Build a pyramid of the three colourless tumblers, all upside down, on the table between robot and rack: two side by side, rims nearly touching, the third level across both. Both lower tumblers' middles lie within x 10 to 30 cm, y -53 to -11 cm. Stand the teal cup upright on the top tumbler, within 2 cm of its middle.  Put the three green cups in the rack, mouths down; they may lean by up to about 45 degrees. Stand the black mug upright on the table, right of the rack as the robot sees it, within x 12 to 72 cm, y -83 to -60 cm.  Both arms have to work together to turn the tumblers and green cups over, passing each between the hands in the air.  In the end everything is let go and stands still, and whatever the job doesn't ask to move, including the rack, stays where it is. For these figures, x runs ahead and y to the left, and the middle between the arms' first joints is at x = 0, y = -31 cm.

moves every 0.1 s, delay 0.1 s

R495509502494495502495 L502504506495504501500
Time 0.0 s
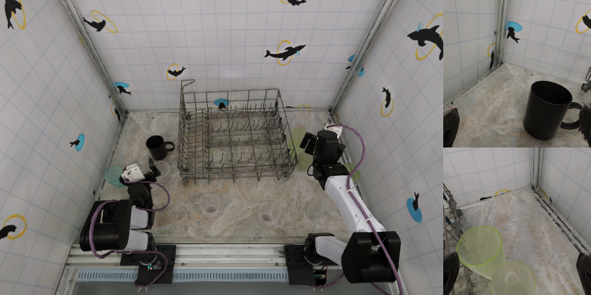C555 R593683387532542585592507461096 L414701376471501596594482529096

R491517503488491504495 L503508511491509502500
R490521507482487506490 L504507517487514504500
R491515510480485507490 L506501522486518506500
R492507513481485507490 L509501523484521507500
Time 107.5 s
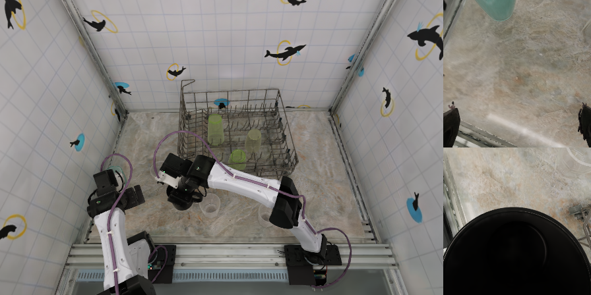C555 R461697338459591511531502595079 L409707339483588545592498539095

R531458516504514506500 L522500500500513498500
R533458515505514507500 L521500500500512498500
R537460514505514506500 L523500500500513498500
R544462515504515506500 L527499500500516499500
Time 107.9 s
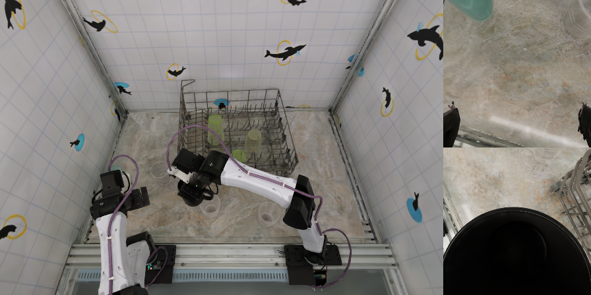C555 R472692340462591515542503591079 L415707339489588547596498528095

R533462516505513507500 L521499499500512499500
R535465516505513507500 L520499499500511499500
R538469514505514506500 L520499499500510499500
R545472513504515505500 L524499500501512499500
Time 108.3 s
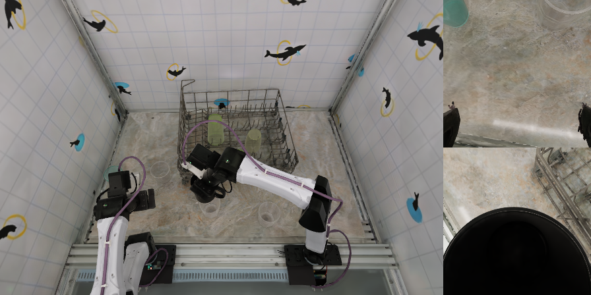C555 R483689342463591519552503586079 L423706339496588548599498514095

R533470514505513506500 L517499500501508499500
R534470514506513506500 L516499499501508499500
R538475512506513505500 L517499500500508499500
R546479512505514503500 L522499500500511500500
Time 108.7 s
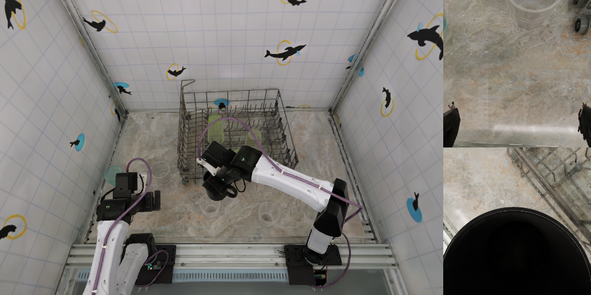C555 R494687343466591522561503579079 L429705339502586550600496502095

R535476512506512504500 L515499500500508500500
R535476512506512504500 L515499500500507500500
R540481509505513504500 L516499501501508500500
R548484509504515503500 L521499501501511500500
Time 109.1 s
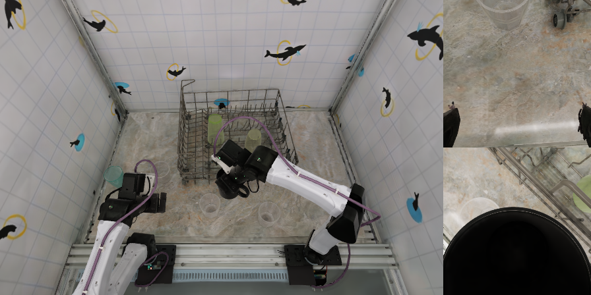C555 R505686344468591526568503573079 L436705338509586550599496490095

R538482509505512503500 L515499502501508500500
R537482508506512503500 L515499503501507499500
R539485507505513502500 L518499503501508499500
R547488507505515502500 L523499504502511499500
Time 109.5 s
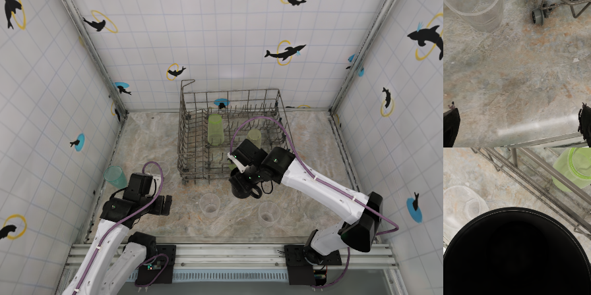C555 R517687345471591529576503565079 L441705337515586548598495479095

R537485508505512502500 L518499505502508499500
R538486506505512502500 L518498506502508499500
R540489505505513502500 L521498507503509499500
R548492504505515501500 L526497507503512499500
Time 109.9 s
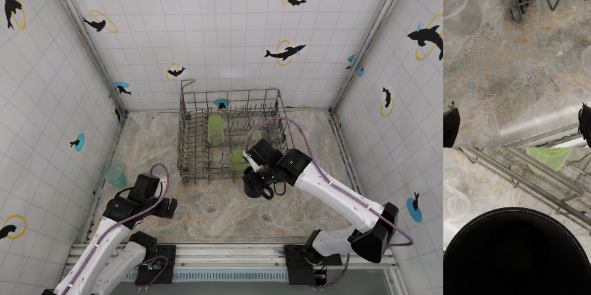C555 R528687346475591532583503556079 L447706335520587545595494468095

R536489504505512501500 L520496509504508499500
R535489505506512501500 L520495509504508498500
R538492507505513502500 L523494508505509498500
R547494507505515502500 L528493507504511497500
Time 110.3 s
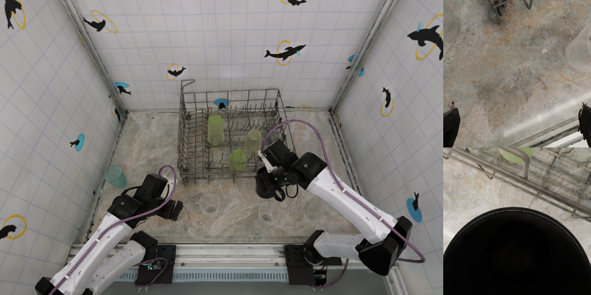C555 R540689346479591535589503545079 L453706334525587542591494458095

R547492509507515503500 L531492507504512497500
R544493509507513503500 L532491507504512497500
R541495510507511503500 L535488507505513496500
R538496513508510502500 L536485507506513495500
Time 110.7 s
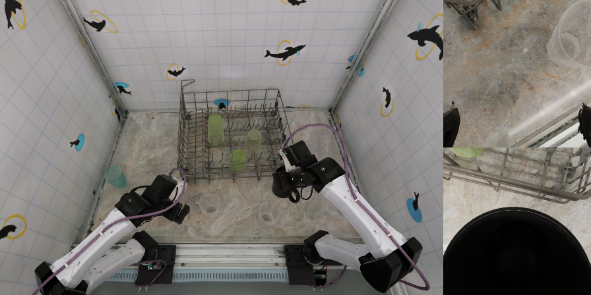C555 R556691347487591540596502526079 L460708332529588536584495446095

R536495515509509502500 L537482508506512494500
R535495517510509501500 L538479507506512493500
R526491517510506501500 L532480508506510493500
R525493519510505501500 L533481507506510493500
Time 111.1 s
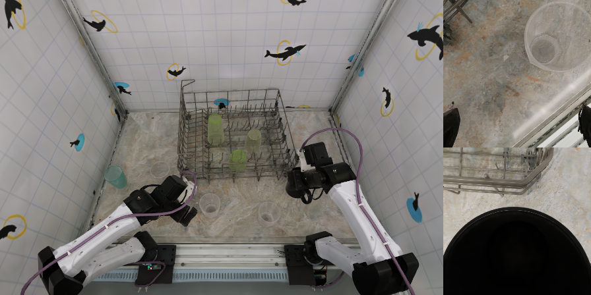C555 R570696349494591541599502511079 L467708331533588532576495436095

R528494521511506501500 L534483506505512493500
R535498523511509500500 L539483505505514493500
R527494521511506499500 L535482506505512493500
R526494525511505499500 L530487505505511494500
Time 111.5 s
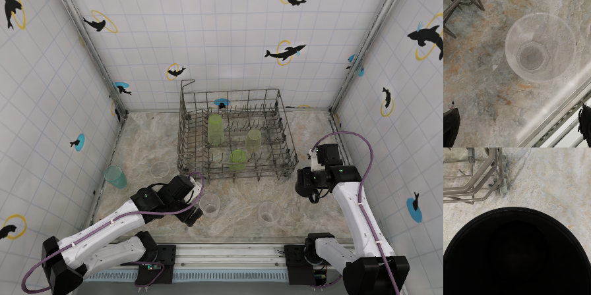C555 R580700352500590543600501499079 L473708331536589530571495429095

R528496528512506499500 L524491504504510495500
R535502531511508499500 L522494503503510495500
R528499527510506498500 L520495503502509496500
R527498531511505498500 L518494502502508496500
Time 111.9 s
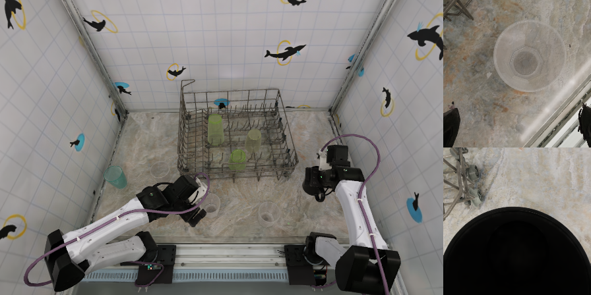C555 R589705355505589544599501488079 L476708331537589529567497426095

R528499534513506497500 L516493502502507495500
R534503536513509497500 L515492502502506495500
R529499532512507497500 L515492502502506495500
R524502527510507497500 L515492502502505495500
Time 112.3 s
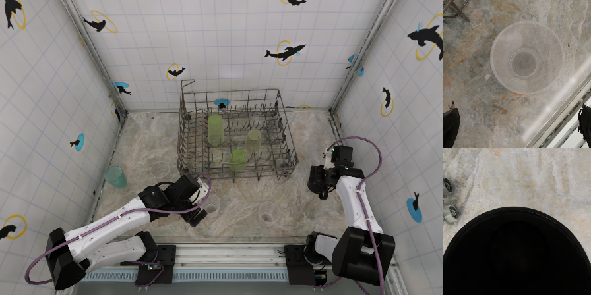C555 R597712360509589545598501479079 L477709331537589528565497424095

R521504523508507498500 L513492502502504495500
R518507518506507498500 L510493501501503496500
R514507514505506499500 L506494502501502497500
R511502513506504498500 L504495501
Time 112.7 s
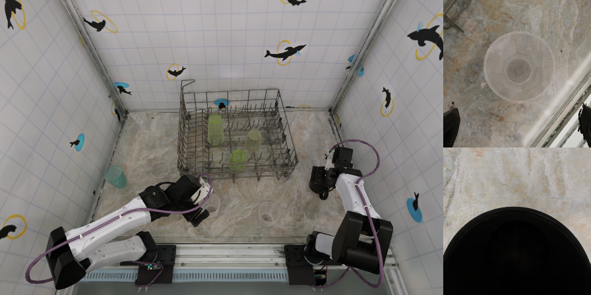C555 R600719363510589544597501475079 L480708331541587527562496421095

R510496513507504498500 L502496501
R510495514507503497500 L500498501
R510495514507503497500
R510496513507503497500
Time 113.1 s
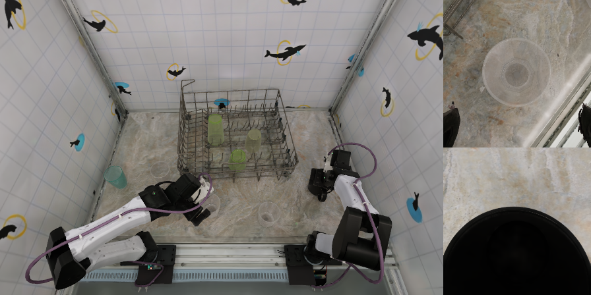C555 R600723363510589544596502474079 L481707331543586527561495421095

R510494512507503497500
R510492513507503497500
R510492513506503497500
R510494512506503498500
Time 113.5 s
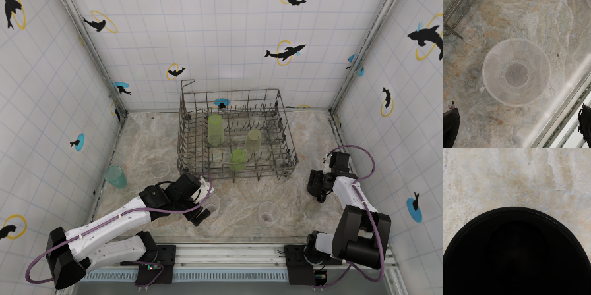C555 R600725363511589544596502473079 L481707331543586527561495421095

R509496511505503498500
R509496509504503498500
R508495508503502498500
R508495507503502498500
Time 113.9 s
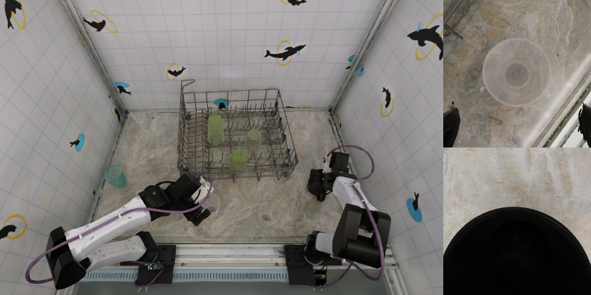C555 R601725364511588546596502473079 L481707331543586527561495421095

R508495506503502498500
R507495506503502498500
R507495506503502498500
R507495505502502498500
R506495505502502499500
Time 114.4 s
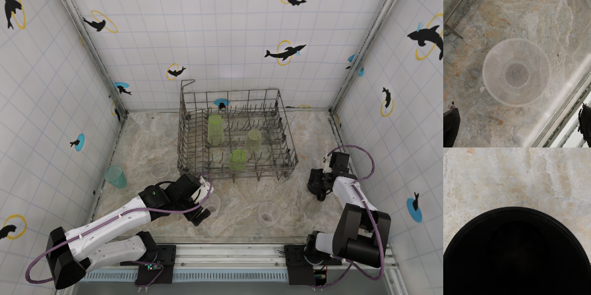C555 R601725364512588547596502473079 L481707331543586527561495421095

R505495504
R504496503
R502496503
R502496503
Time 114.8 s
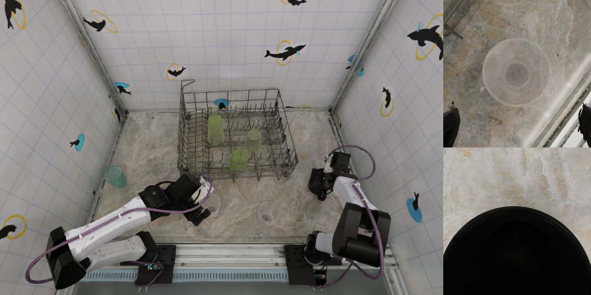C555 R602725365512587547596502471079 L481707331543586527561495421095

R502496503
R501496503
R501496503
R501496503
R501496503
R500496503
R499497502
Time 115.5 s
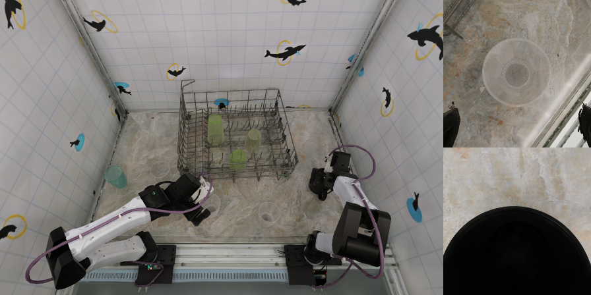C555 R603725365513587547596501471079 L481707331543586527561495421095

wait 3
L505508504502499498500
L512516509504499495500
L510530509503499496500
L506540506502499498500
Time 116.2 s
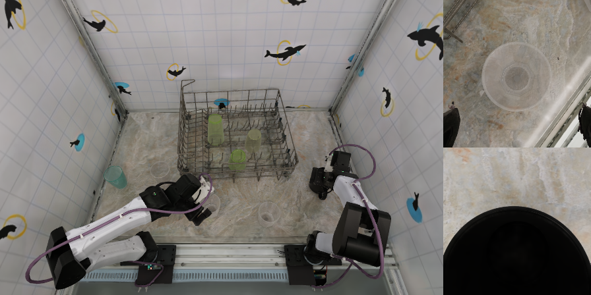C555 R603724365514587548596501471079 L482709332544585528561495421095

L504530504
L507525506502499498500
L510522508501499498500
L508522507
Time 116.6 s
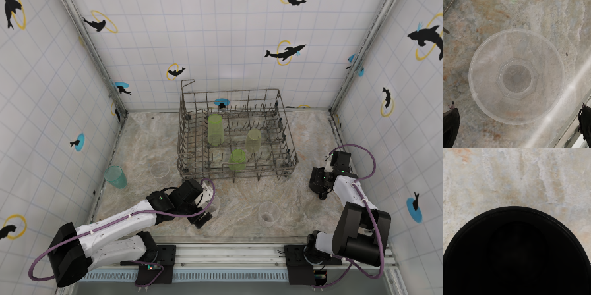C555 R603724365514587548596501471079 L482718333543586528561495421095

L509517508500499500500
L512510510
L513508510501500500500
L511503509
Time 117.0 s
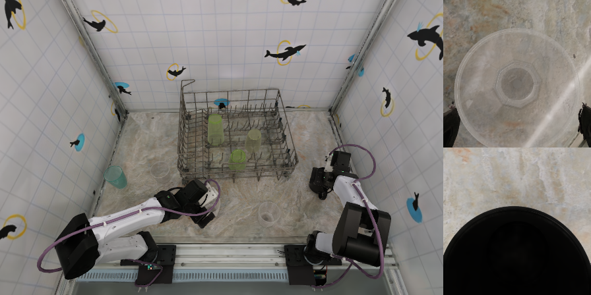C555 R603724365514587548596501471079 L484724334541587526561495421095

L512497510502500497500
L513495511503499497500
L514496511502499497500
L513497510502500498500
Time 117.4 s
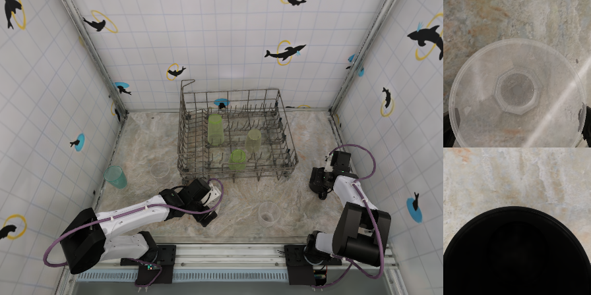C555 R603724365514587548596501471079 L486724336540588526561495421095

L513497510502500498500
L511497509502500497500
L508497507502499497500
L506497505502499497500
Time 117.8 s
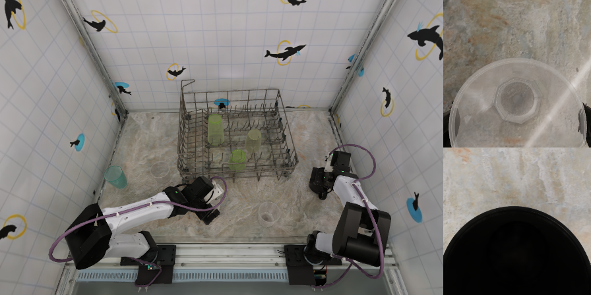C555 R603724365514587548596501471079 L488724337540588526561495421095

L506498504
L506498504
L505498504
L504499504
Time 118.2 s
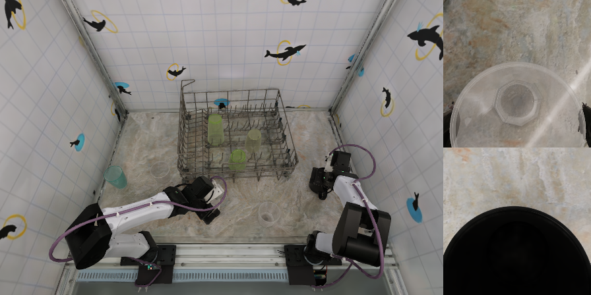C555 R603724365514587548596501471079 L489724338541587527561495421095

L503500502
hold
hold
hold
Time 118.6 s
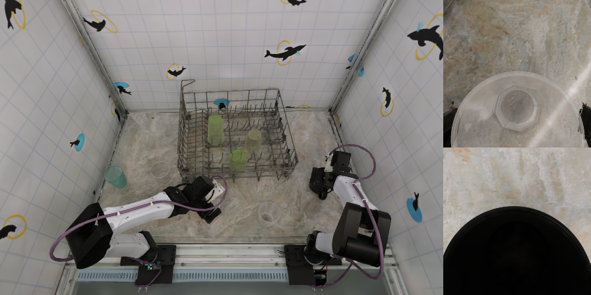C555 R603724365514587548596501471079 L490724339542586528561495421095

hold
hold
R500500500500500500517 L499501499500500501495
R500500500500500500517 L499501499500501501495
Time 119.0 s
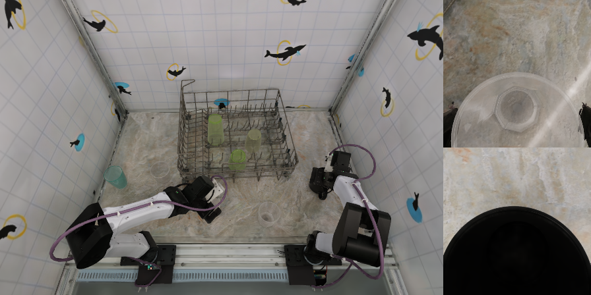C555 R603724365514587548596501471082 L490724339543586528561495421094

R500501499500500500511 L499501499500501501490
R499506497 L499501500500500501490
R499508496 L499501500500500501490
R499508496 L499500500500500501490
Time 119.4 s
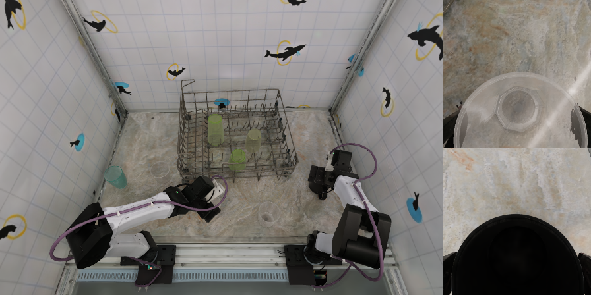C555 R603722366514585550596501471095 L490724338542586528561495421082

R499508496 L499500500500500501495
R499508496 L499500500500500501495
R495502483493500502500 L497489497498501501495
R490495469488500503500 L496479494497501502505
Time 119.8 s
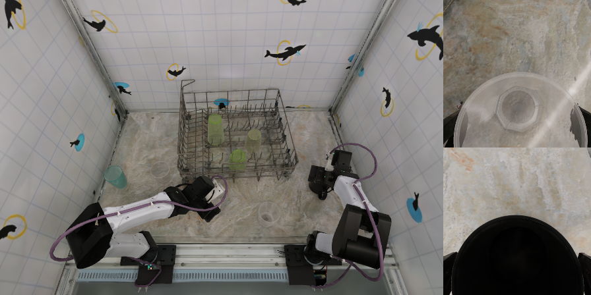C555 R603722366514585550596501471095 L490724338542586527561495421082

R487481467490499504500 L500467496495499494500
R486464472495498504500 L504460500494495486500
R478459480500498509500 L504466499493493481500
R468464481501497515500 L504472500491492479500
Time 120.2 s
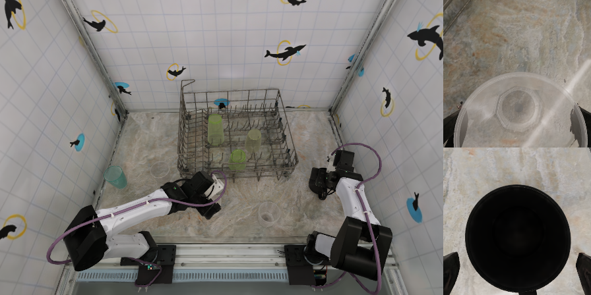C555 R601716360513588546596502471095 L490716339545585526563490423082

R464475481500497518500 L504479498491493481500
R457480484501496521500 L506481498491494480500
R451481487503496522500 L507481498491493478500
R454482491504496520500 L507482499493494479500
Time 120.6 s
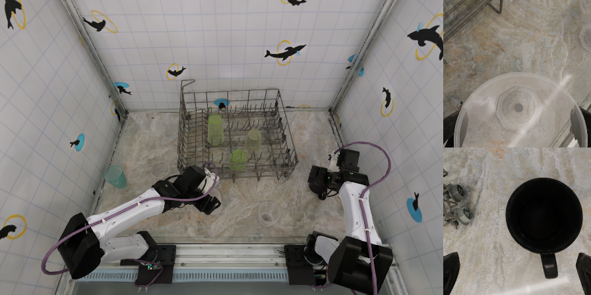C555 R593708357500587550595516472095 L490711340555580524567475430082

R453481492505497521500 L508480499493494476500
R452482493505497523500 L510476500493494474500
R459486493503497519500 L510477500494496477500
R457487492503497521500 L511473501495496476500
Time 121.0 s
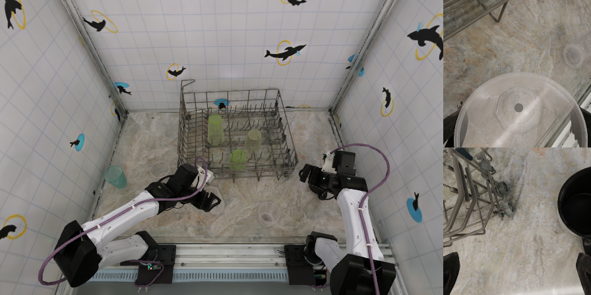C555 R581702356484581557591534477095 L490708341565572524568459439082

R454489492503497522500 L511471501494495474500
R461492492503497519500 L508475500496496477500
R460488495504497520500 L507472501496495476500
R458485498505497522500 L507470503495494475500
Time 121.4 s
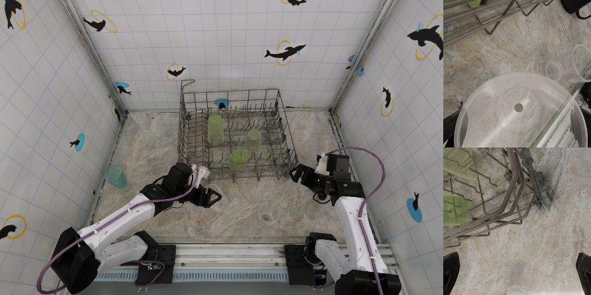C555 R571699354469574559584550481095 L491703342574562525564444447082

R464486498505497518500 L505473503496496478500
R463483498506498519500 L505470503497495477500
R461480499507498521500 L505468503496495476500
R466483499506498518500 L504471502498496479500
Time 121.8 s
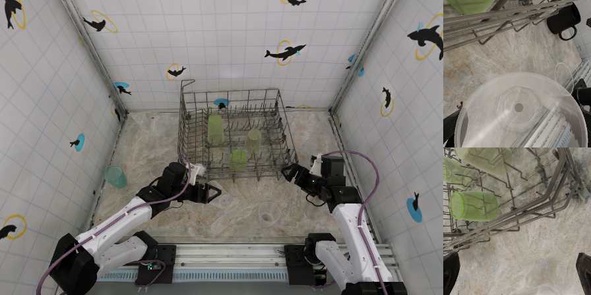C555 R560695354456565562575564485095 L491699344581552528559431457082

R464483498505498520500 L503468503498495477500
R461483496504498522500 L502467504497494475500
R468486495503498518500 L501471502498496479500
R467483495504498520500 L501468503498495477500
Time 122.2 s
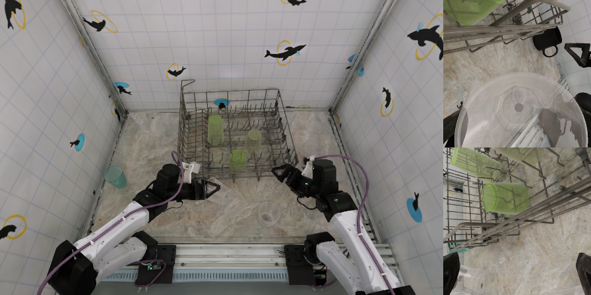C555 R550692352444554563563577489095 L491695346585540533550420467082

R464481495504498522500 L500466504498494475500
R470485495504498518500 L499470502500496479500
R470483496503499519500 L498470503498495478500
R467480497504500522500 L498469502497494476500
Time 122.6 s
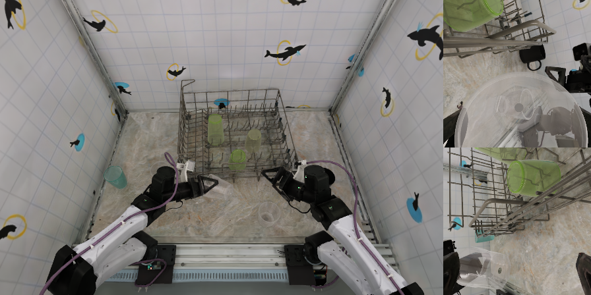C555 R539690349432543560548587492095 L490692347588529538540411477082

R461478494505499525500 L496471502494492474500
R462475496506500527500 L494470502493491473500
R476473502506503521500 L495470503497493478500
R481468505508504521500 L494469504498493480500
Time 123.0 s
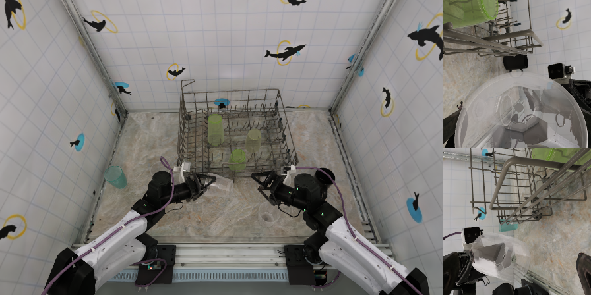C555 R527689345422528556530595493095 L489689348589518542524403491082

R482469505508504520500 L494470505499493481500
R481476501507502519500 L493473505499493482500
R485478501506503516500 L493476504501493485500
R489479502505503513500 L494477503502494487500
